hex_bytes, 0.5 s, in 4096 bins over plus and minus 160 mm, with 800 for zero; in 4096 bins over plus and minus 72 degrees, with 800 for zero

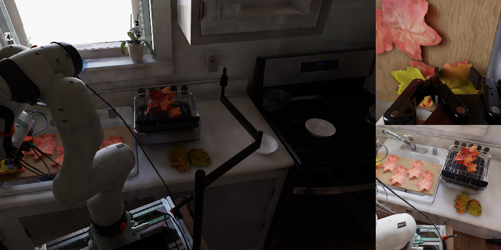R -713 867 855, -7 97 23, 21 24 -95, 55. Camera 936, 0 61 79, 100 -1 0

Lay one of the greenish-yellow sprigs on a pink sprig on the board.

8037FD7FF7FA7F97FE343
